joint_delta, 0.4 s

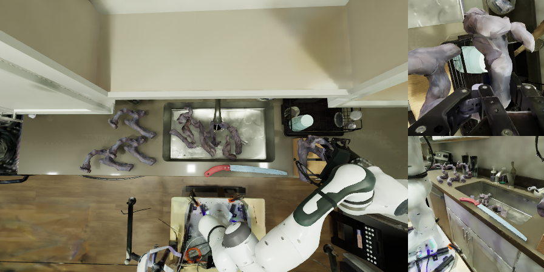R joints -31 5 -24 -90 38 106 35, 493 -440 324, 57 15 -81, 82 -14 56, 26. Camera 420 54 1150, 9 6 -99, 5 -100 -6

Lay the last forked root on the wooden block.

R483578488610491506526474
